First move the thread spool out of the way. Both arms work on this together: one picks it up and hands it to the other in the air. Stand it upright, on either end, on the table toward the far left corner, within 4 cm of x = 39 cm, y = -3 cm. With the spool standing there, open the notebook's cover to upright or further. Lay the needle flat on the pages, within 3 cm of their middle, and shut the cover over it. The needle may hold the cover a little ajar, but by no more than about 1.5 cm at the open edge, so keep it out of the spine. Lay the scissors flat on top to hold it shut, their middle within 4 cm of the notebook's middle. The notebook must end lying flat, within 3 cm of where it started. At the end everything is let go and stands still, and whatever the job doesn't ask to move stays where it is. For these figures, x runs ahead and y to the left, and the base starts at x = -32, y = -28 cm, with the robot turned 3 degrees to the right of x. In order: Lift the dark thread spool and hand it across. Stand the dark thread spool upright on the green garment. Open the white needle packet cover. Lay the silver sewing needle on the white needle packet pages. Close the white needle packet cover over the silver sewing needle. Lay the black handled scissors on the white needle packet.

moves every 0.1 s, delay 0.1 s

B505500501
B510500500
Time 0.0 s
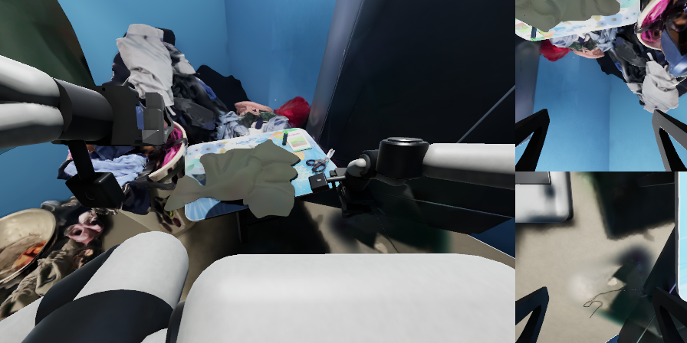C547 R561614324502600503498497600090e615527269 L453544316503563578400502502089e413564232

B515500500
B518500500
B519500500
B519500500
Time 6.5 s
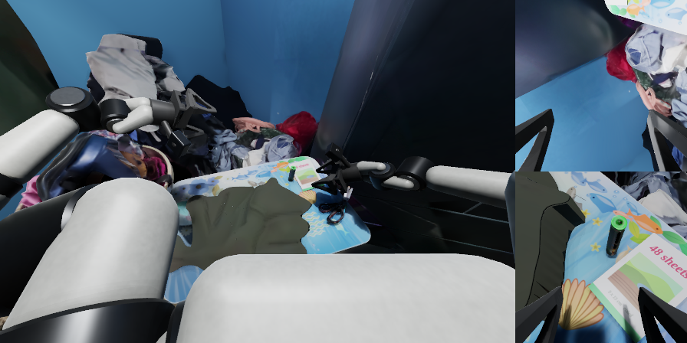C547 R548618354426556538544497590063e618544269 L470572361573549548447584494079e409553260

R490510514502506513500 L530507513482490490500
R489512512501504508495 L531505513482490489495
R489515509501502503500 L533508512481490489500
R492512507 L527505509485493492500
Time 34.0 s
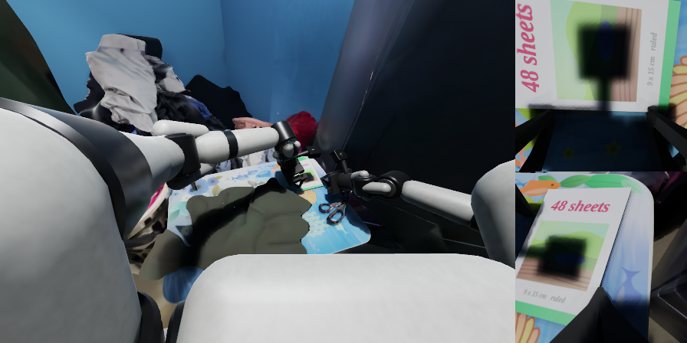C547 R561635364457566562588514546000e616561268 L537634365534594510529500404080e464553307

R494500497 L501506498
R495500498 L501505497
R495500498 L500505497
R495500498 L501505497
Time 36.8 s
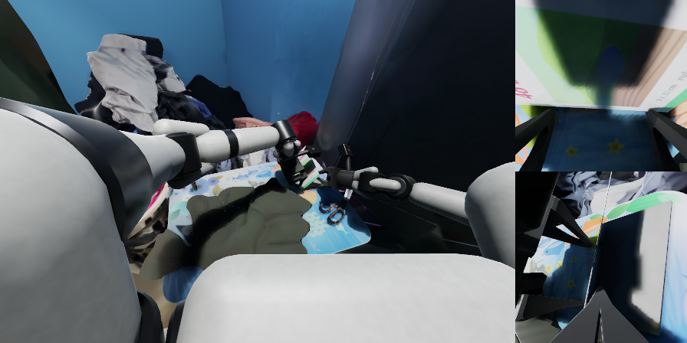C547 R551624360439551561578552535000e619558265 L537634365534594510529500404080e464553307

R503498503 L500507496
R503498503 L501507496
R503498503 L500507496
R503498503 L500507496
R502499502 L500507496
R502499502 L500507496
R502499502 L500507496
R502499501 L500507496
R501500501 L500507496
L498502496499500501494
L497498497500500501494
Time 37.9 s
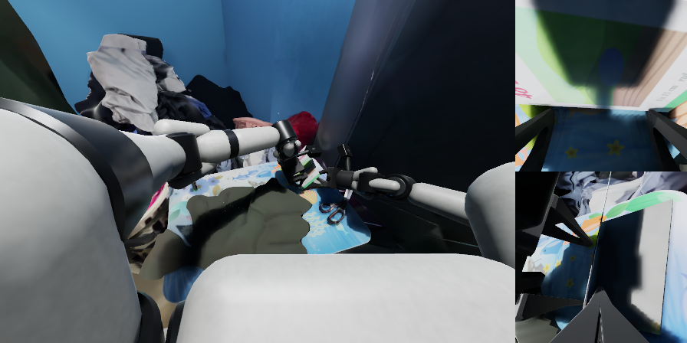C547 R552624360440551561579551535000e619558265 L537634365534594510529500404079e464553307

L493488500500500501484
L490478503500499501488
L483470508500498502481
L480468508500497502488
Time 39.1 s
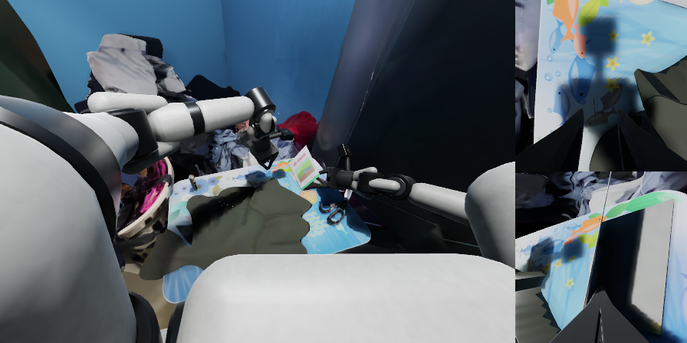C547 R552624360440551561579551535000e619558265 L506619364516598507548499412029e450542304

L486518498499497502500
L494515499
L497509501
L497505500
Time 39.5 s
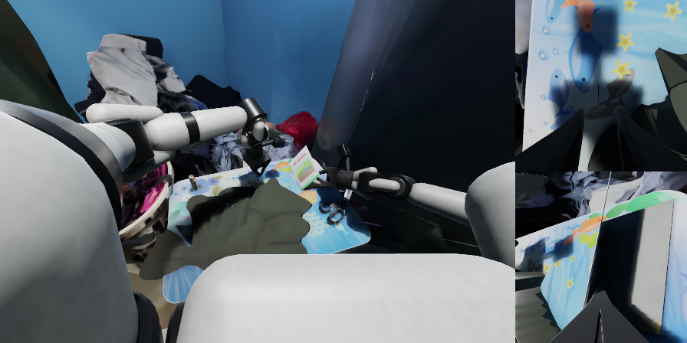C547 R552624360440551561579551535000e619558265 L502625363513599506552499414029e448545303

L498501501
L498500502
L498500502
L498500502
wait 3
L499505500501500500495
L499509501501500500495
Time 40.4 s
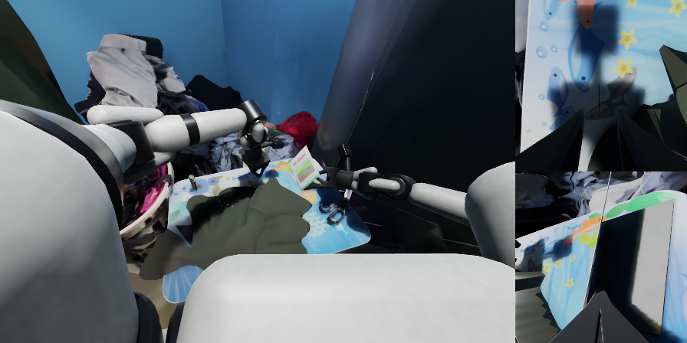C547 R552624360440551561579551535000e619558265 L501626363513599507552500415027e448546303

L498515499500500500494
L498516499
L499514498
L500511499
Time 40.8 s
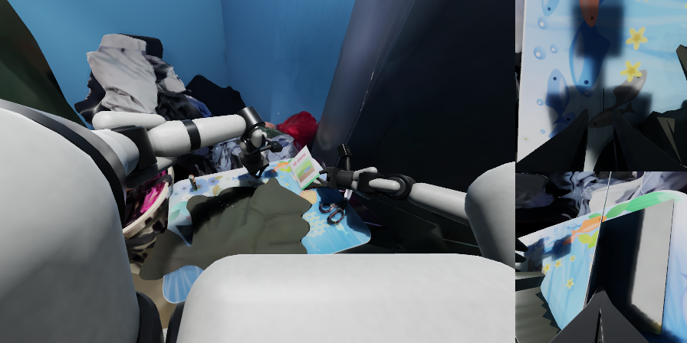C547 R552624360440551561579551535000e619558265 L500630364512599508552500415021e448547303

L500509499
L500508498
L501508498
L500506499
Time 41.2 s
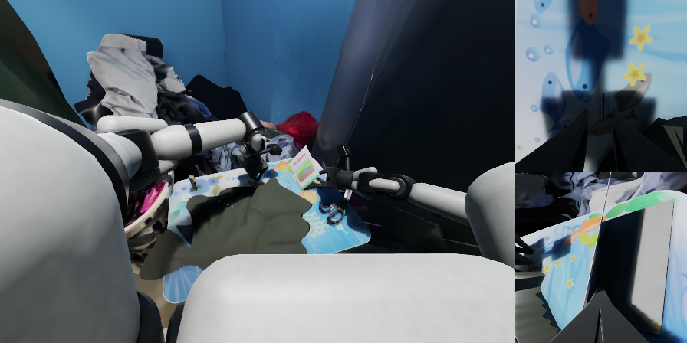C547 R552624360440551561579551535000e619558265 L500633364512599508552500415021e448549303

L500506499
L500507499
L500505499
L501503498
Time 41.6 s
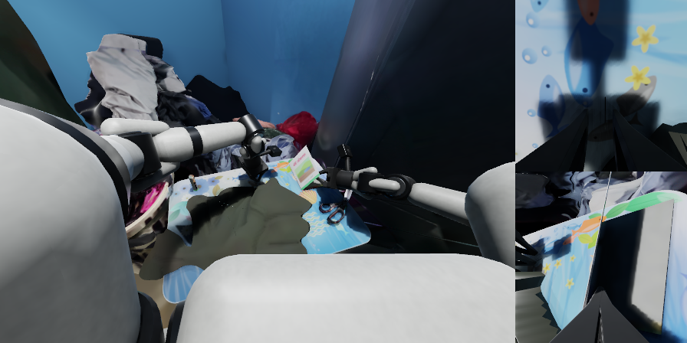C547 R552624360440551561579551535000e619558265 L500635364512599508552500415021e449550303

L501501499500499501479
L501501499500499500479
L500501498499500500493
L500501498
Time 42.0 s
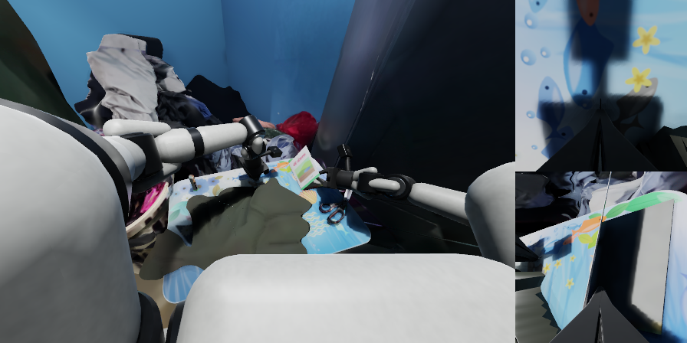C547 R552624360440551561579551535000e619558265 L500635364511599509552502415000e449550303

hold
hold
hold
hold
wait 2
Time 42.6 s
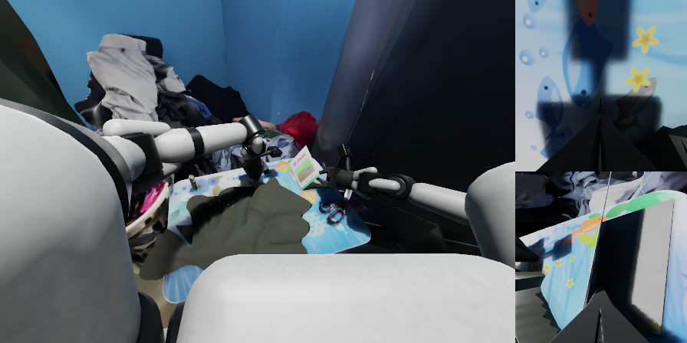C547 R552624360440551561579551535000e619558265 L500635364512599508552501415000e449550303

R498498499 L500493499
R497497499 L500486499
R494493498500499499500 L501472500
R491490498 L503460504
R487490496500499498500 L506457507503500499500
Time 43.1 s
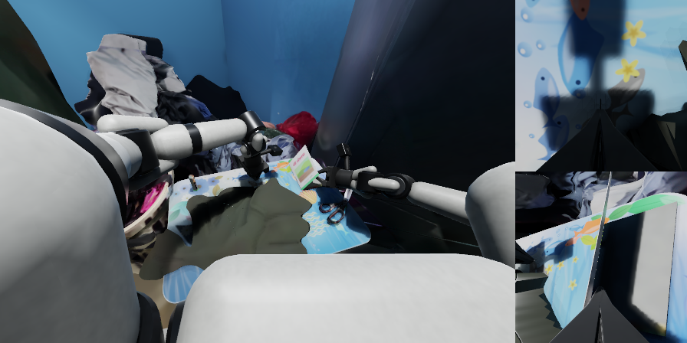C547 R549621360440551561579550536000e619558266 L500628362511599506552499415000e448547303

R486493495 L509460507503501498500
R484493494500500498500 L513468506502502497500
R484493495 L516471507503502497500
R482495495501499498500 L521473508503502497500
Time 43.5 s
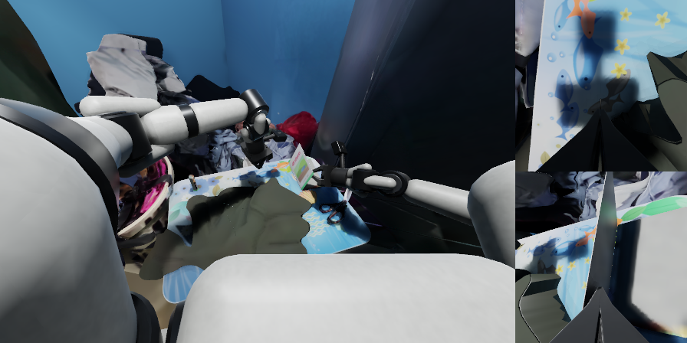C547 R545619359441553561580548535000e618558266 L503618364514599508552499414000e448542303

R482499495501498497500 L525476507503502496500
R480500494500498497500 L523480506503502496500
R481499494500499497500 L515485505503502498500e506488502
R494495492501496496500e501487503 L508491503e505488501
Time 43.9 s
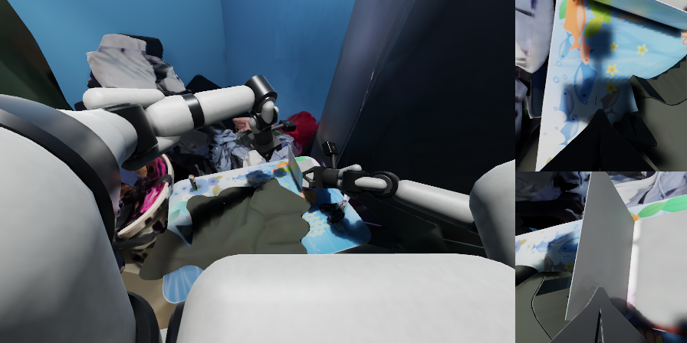C547 R537619356443555561582544537000e617558267 L511610366520598509550498413000e451539305

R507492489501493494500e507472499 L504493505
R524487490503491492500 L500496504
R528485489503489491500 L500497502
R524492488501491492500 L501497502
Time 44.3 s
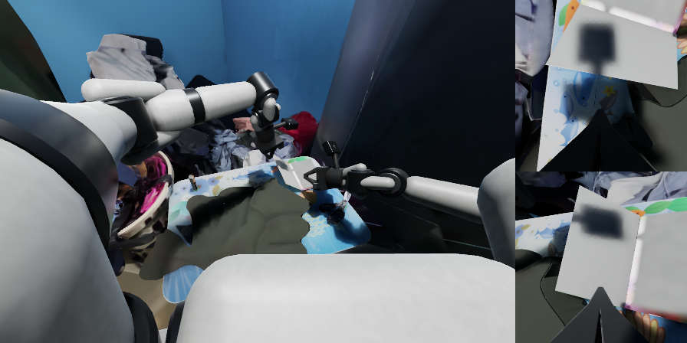C547 R543616351441559555580536547000e619550266 L512609366520597510549498413000e451537305

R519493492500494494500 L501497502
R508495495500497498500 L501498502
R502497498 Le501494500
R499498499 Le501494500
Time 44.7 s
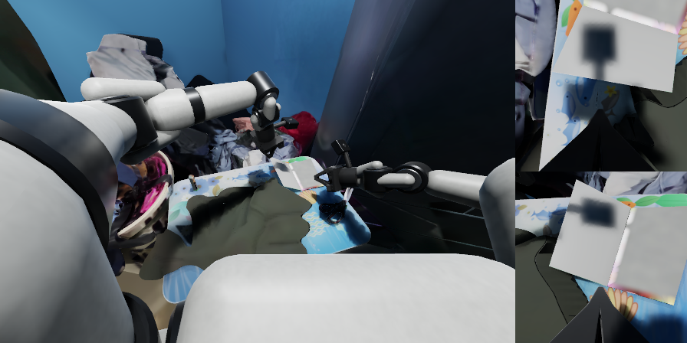C547 R548615349442562553580532551000e621543264 L512609367520597511549499413000e451537305

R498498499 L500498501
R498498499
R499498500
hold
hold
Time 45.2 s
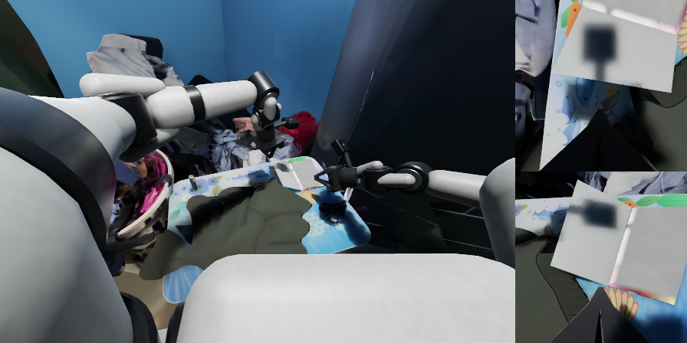C547 R548614349442562552580532551000e621543264 L512609367520597511549500413000e452536305

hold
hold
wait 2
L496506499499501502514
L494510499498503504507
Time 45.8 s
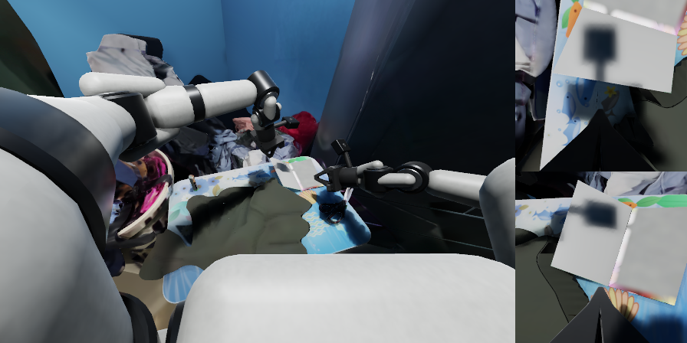C547 R548614349442562552580532551000e621543264 L512609367519598511549501413002e453535305

L489517497496506507513
L488520497495508509507
L489524497495507508512
L493525498496505506507
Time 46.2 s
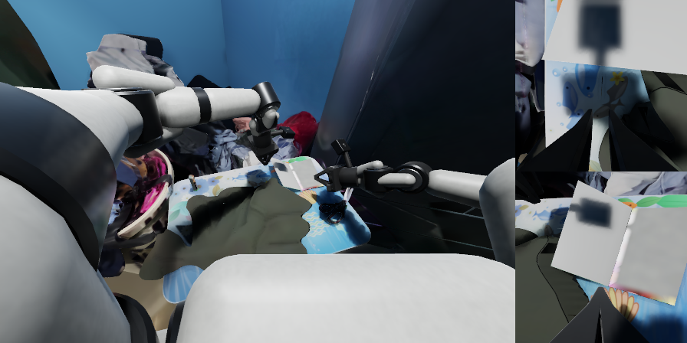C547 R548614349442562552580532551000e621543264 L506617366509599505542501409015e456534306

L498527498498503503500
L502527497
L502522495
L500519497
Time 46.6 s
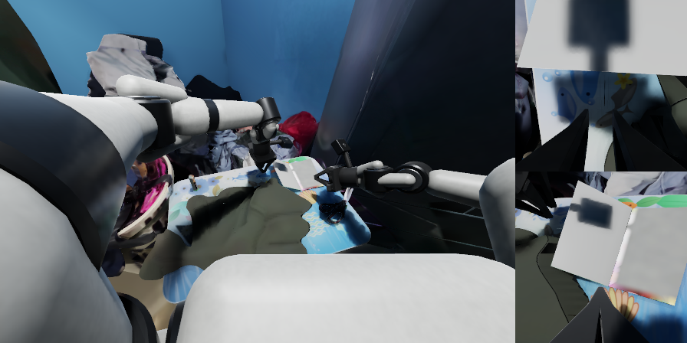C547 R548614349442562552580532551000e621543264 L505627365506600502539500408020e459538307

L500516500
L501516499
L501515498
L501510498
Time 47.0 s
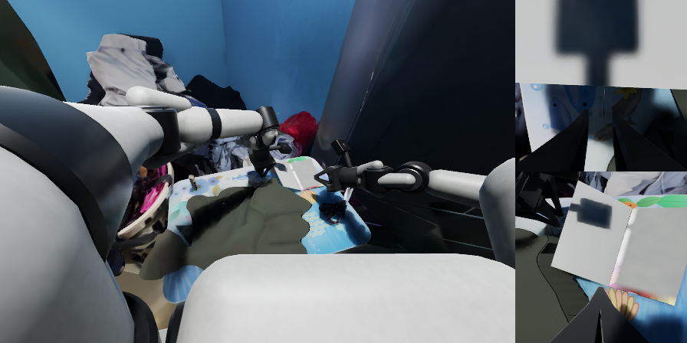C547 R548614349442562552580532551000e621543264 L505631366506600502539500408020e460541307

L500509498
L501508498
L500509498
L501508498
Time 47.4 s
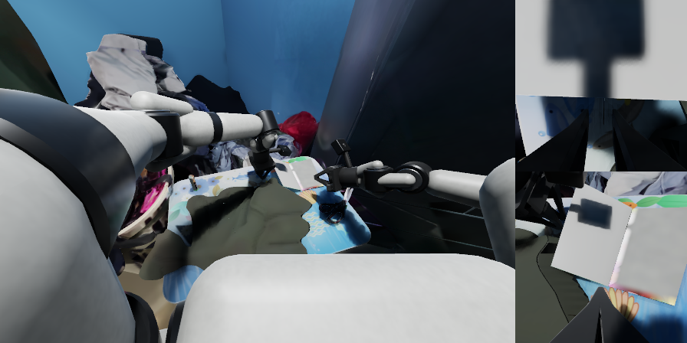C547 R548614349442562552580532551000e621543264 L505633366506600502539500408020e460542307

L500509499
L500509499
L500507498
L501504498
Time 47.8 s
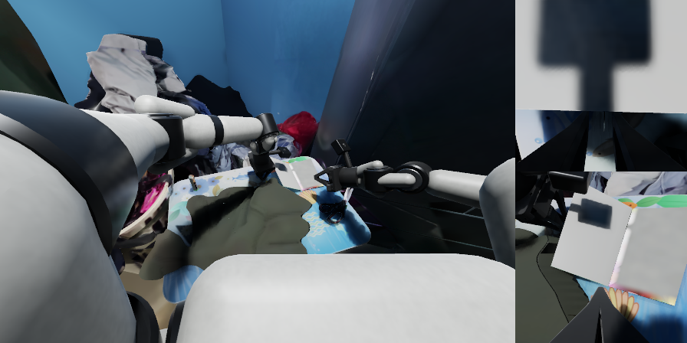C547 R548614349442562552580532551000e621543264 L505636366506600502539500408020e461543307

L501503498499501501480
L501503498499501501480
L501502498499500500493e498505500
L500503497e497505499
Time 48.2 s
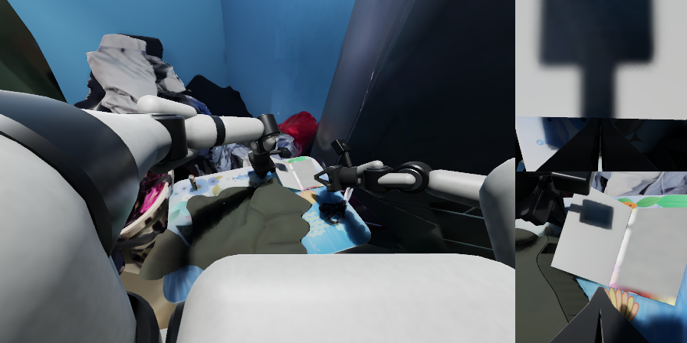C547 R548614349442562552580532551000e621543264 L505636367504600503538502407001e461544307

L501503495
L500503496
L500503496
L500502496
L500502497
L500502497
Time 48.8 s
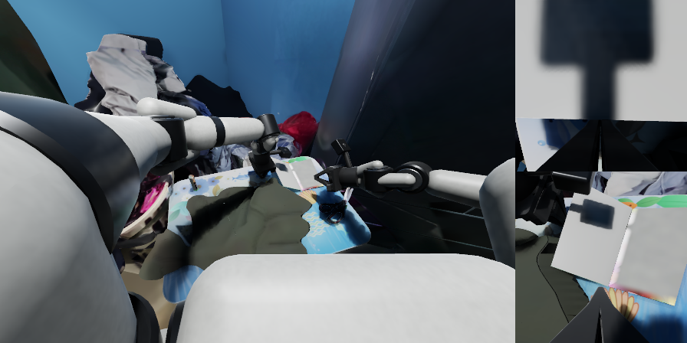C547 R548614349442562552580532551000e621543264 L506636367505600503538501407001e461544307

L500502497
L500502498
L500502498
L500502498
L500499498
L500495498
L500486498
R500500499500499499500 L500477502501500499500
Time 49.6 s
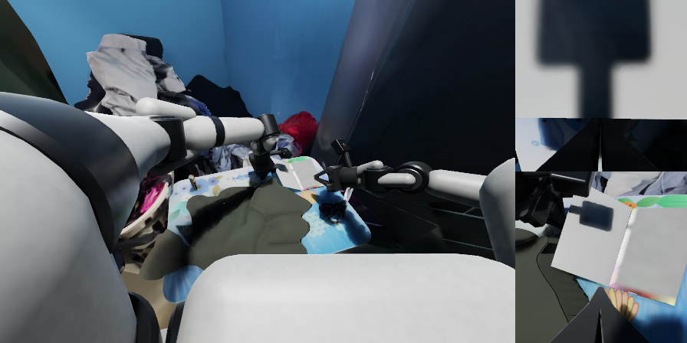C547 R548614349442562552580532551000e621542264 L506635364506600500538498408001e460543307

R503500498500496498514 L501466506503501498500
R505500496500492496506 L501459508504500497500
R511501494500488492506 L506459509504500496500
R514500493501485490500 L510461510505500495500
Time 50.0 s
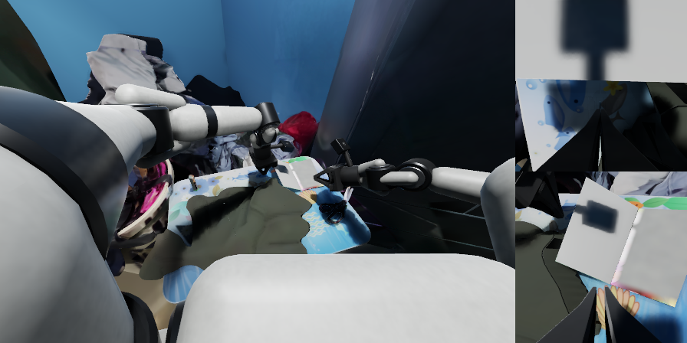C547 R548613348439563548576529558006e621541264 L507625364509600502537498407001e457539306

R519500493501483488506 L520471509504500494500
R521501493501482487505 L526477510505500494500
R521501493501482487508 L534487511505500494500
R519501492500482488506e498483499 L542494510505500493500e517518507
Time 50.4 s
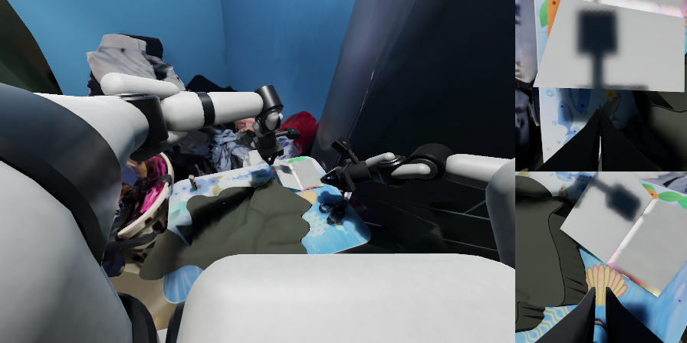C547 R553612345438571533561517577010e621535263 L515616367517598505538498407001e457537306

R520500491500482488508e497484499 L545504508504500494500e521525507
R519497494502482488505 L540511508504500495500
R518497495502481488508 L540514508503500494500
R518500491501481488506 L541513510504500494500
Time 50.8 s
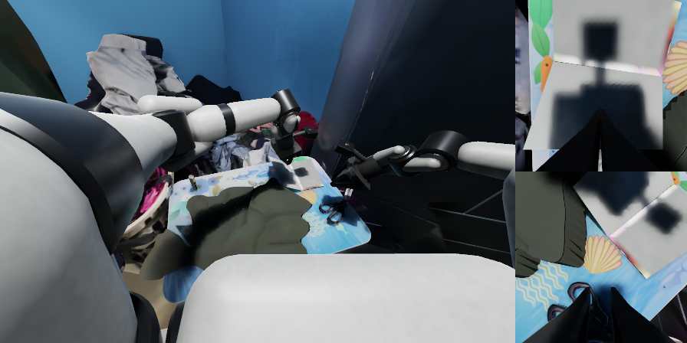C547 R560612341444581518540507591019e621530262 L531619369526596508537498407001e465545309

R516498492501481489508 L537513511504500495500
R516497492501481489505 L535513509504500495500
R512498494501486491505 L526513508503500497500
R509499496501490493500 L520513508503500498500
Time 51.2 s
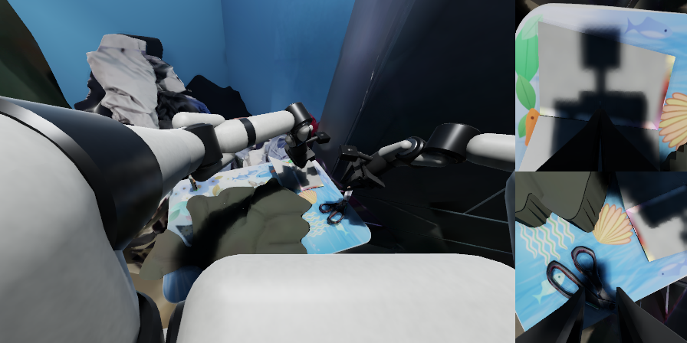C547 R567612338455589505513501599027e621527261 L546627371533594511537498407001e475552309

R504500497500495497500 L513511507
L509509505
L504505505
L503503505
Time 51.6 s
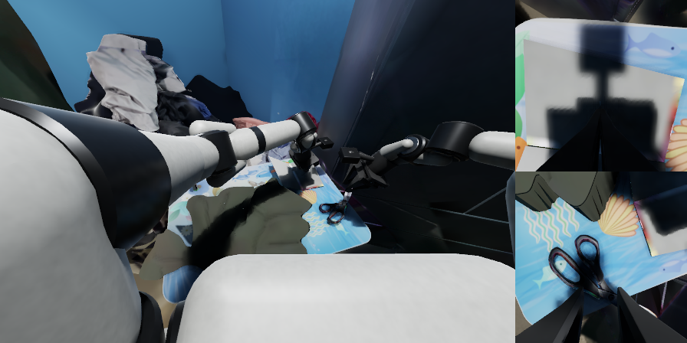C547 R568612337458591503509501600029e621527261 L549632372534593512537499407001e480554309

L502500505501499500514
L501497505501499500510
L501495505502500500507
L500495505
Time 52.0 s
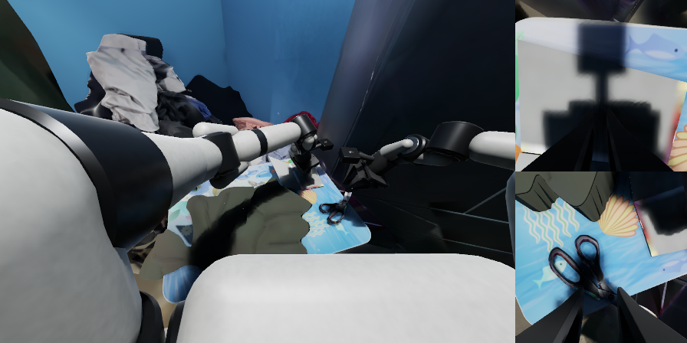C547 R568612337458591503508501600029e621527261 L549633372534593512537498407010e481555309

L499496506
L500496505
L496489507502501497507
L492483509502502495507
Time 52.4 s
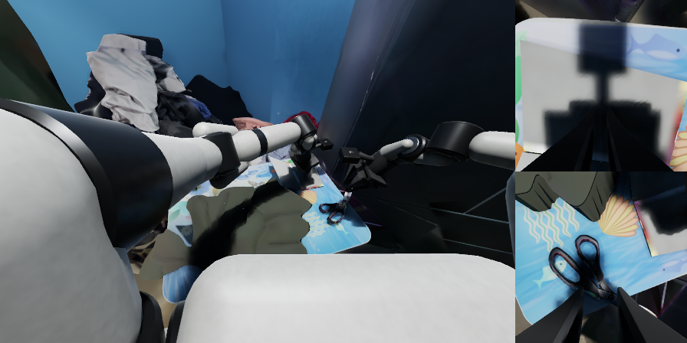C547 R568612337458591503508501600029e621527261 L550633372534593513537499407012e480554309

L484475513502504493509
L478472515503505491506
L481476513503504492505e470496498
L484483510502502495500e479499498
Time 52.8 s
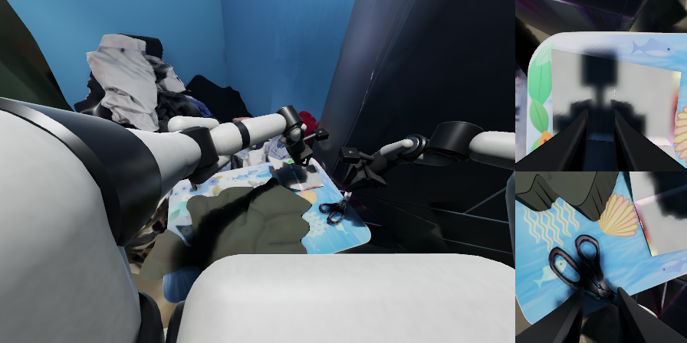C547 R568612337458591503508501600029e621527261 L544622377546588513530499405022e470552309

L492493505
hold
hold
hold
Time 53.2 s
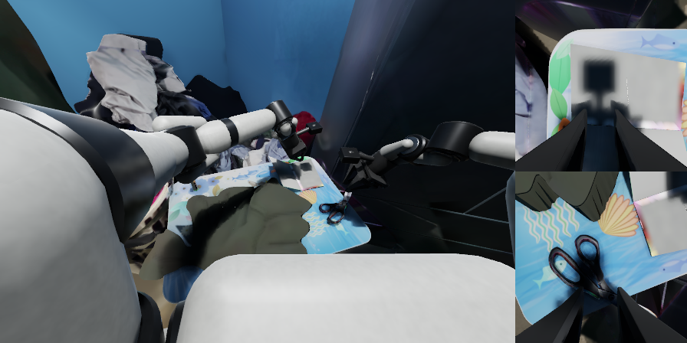C547 R568612337458591503508501600029e621527261 L542620379548587514530499405023e465552308

R501500500501497498500 L491497496500502498500
R501501500501495497500 L481493494501503496500
R501501500502492495505 L460491492502504493500
R501501501503490494505 L445492489503505492500
R499501501503489493505 L439498491502506492500
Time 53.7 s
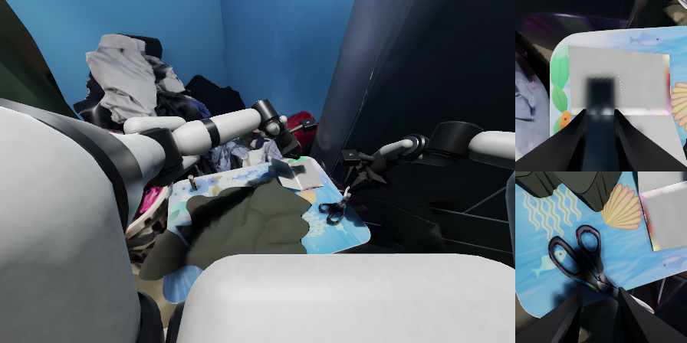C547 R570612337464593501499498600033e621527261 L532614375559580513521501402023e452551304

R499501500503489493500 L441505493501506493500
R499501500503489493505 L452511496500505493500e468509479
R500502501502489493500 L460515498500505493500e478515483
R500502501502489493505 L478524500500503493500
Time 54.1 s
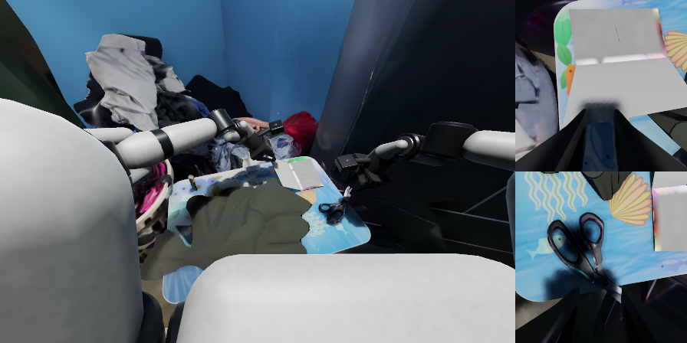C547 R571613337475597500483496598037e621528262 L513616374568572510513501401023e437553296

R499501501503489494500 L490533500500501493500
R500501500503489494500 L503530501499500495500
R500502500503489493500 L513523502499500496500
R500502500502489493505e497498504 L521507504
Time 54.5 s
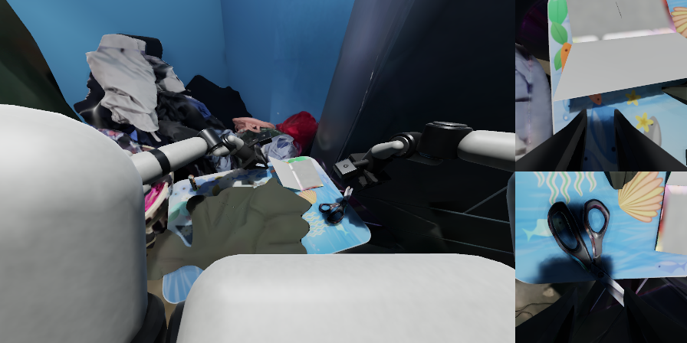C547 R572613337483599501470494595040e621529263 L511627374573568509512500401023e437559294

R499502500502488493505e497498504 L522498505
R502499504503489493506 L518489504
R503497507505490493500 L514483503
R502502501503489493505 L515478504
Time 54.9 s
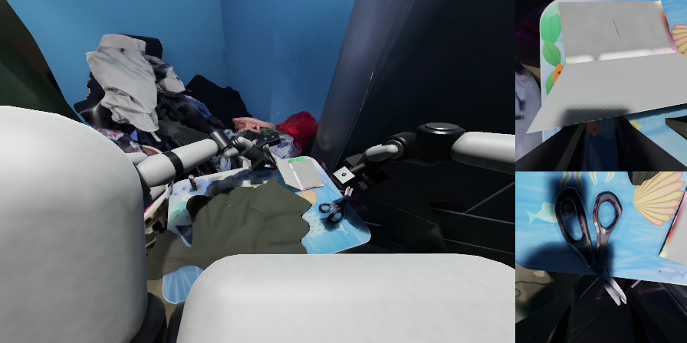C547 R573614337494600503453495588047e620529264 L519626374574567507511498401023e441562297

R501503500502489493500 L518478504
R499503499502489493500 L520484503e507500505
R499502500502489493500 L524485501e510502505
R499504499502489494505 L526486503
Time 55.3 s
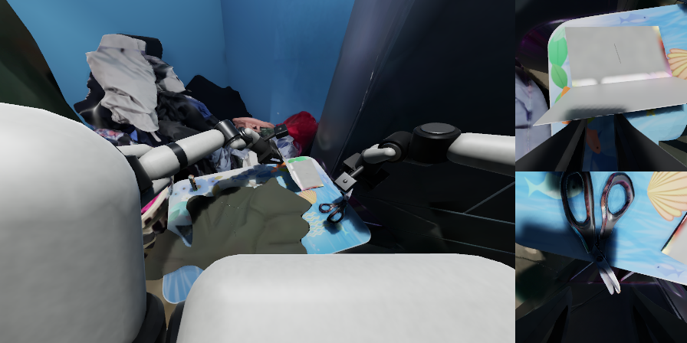C547 R575615338503600506441497581049e620529264 L525619375574567508511499401023e443560298

R499505499502490494505e497498503 L525492503
R499510499501493496500e497500504 L526495505
R499511504502496498500 L525497506
R501514507503499499500 L521501505
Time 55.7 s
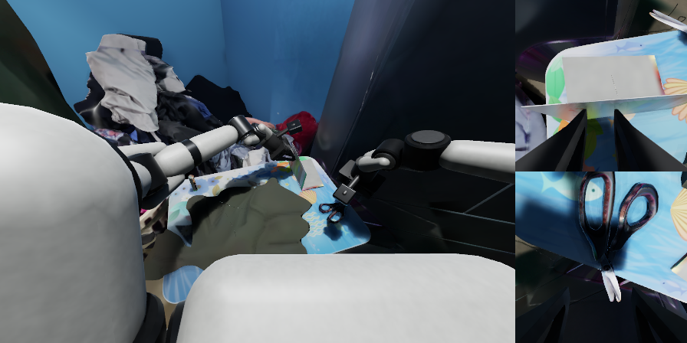C547 R575618336510599507431502573053e619530265 L536616376575566507511499401023e448561301

R498520503 L519502504
R499521499 L497499499501498502500
R499515501 L477495494500497504500
R500507502 L459494491500496505500
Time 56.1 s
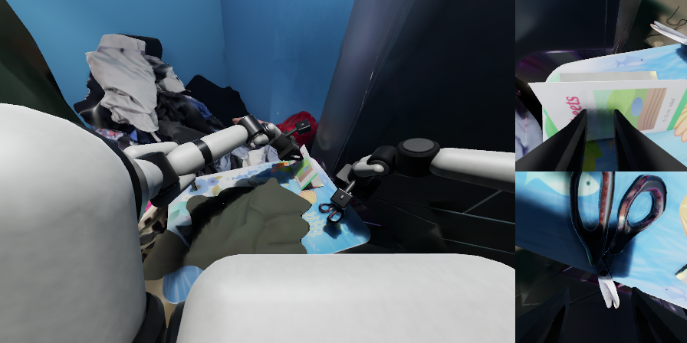C547 R575624337511599509430501572053e619534267 L540616375574567508511499401023e451562302

R499503502 L452493492500495505500e463491483
R499502502 L452493489500495505500e464491481
R500502502 L453493489499495504500
R499502502 L462497491499496504500
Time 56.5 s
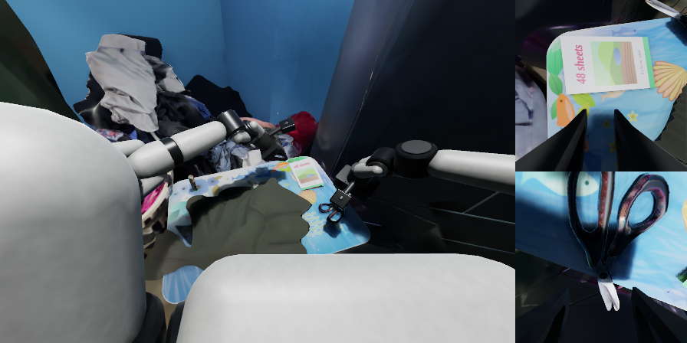C547 R575625337511599509430501572053e619534267 L522612369570571511516499401023e437557295

R500502502 L470498495500497503500
R500501501 L485498498
L495498500
L499498502
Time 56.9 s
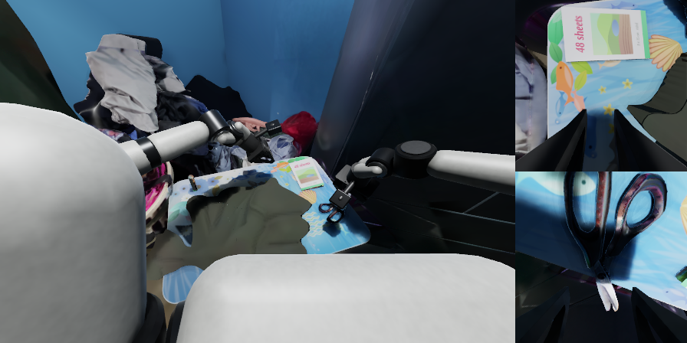C547 R575625337510599509431500572053e619535267 L514612368567573512518499402023e431554291

L501498501
hold
hold
R500505500
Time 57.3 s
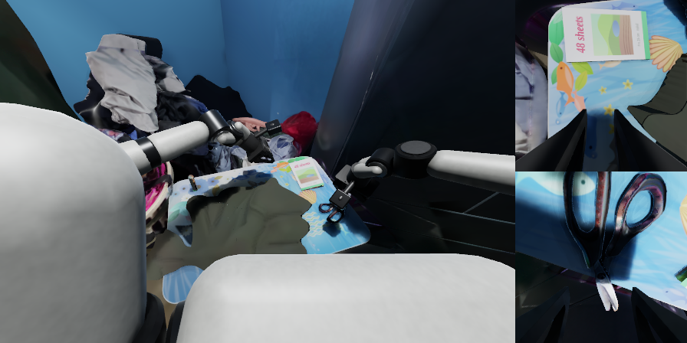C547 R574625337510599509431500572053e619535267 L514612368567573512518499402023e431554291

R500510500
R498519499499498500500
R497524499
R497521498500498500495
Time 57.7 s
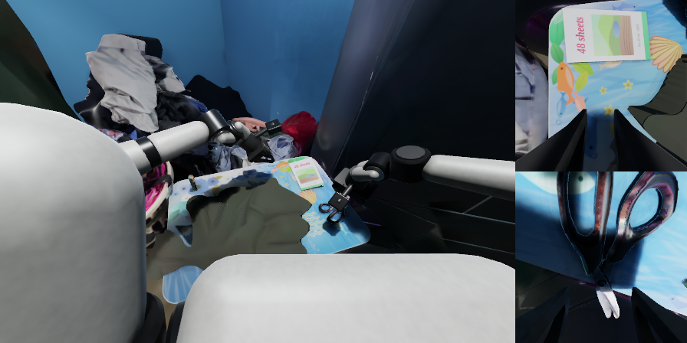C547 R575631338511599510431501572053e618538268 L514612368567573512519499402023e431554291

R496515497500498501495
R498509500500499501494
R499506501
R498503500500499500492
